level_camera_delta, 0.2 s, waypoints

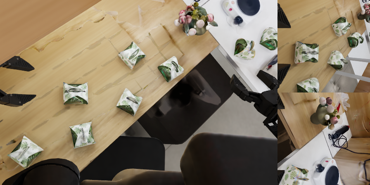R 567 711 231, -19 57 80, 98 3 21, 108. L -106 724 154, 75 65 10, 13 0 -99, 71. Camera 841, 26 95 19, 96 -27 0

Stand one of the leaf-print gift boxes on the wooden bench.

L504503498500503500499
